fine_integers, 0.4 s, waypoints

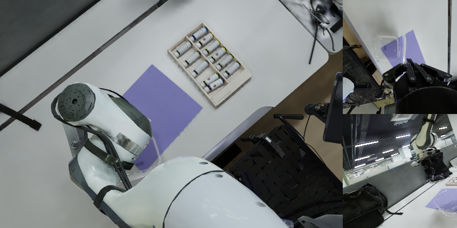R 519 69 207, -3 -1 -100, 93 -37 -2, 0. Camera 361 1 1001, 9 -8 -99, -66 -75 0
51859,6875,20661,-25907,-17650,478,0

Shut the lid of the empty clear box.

45202,9980,20347,-26028,-17554,27,0
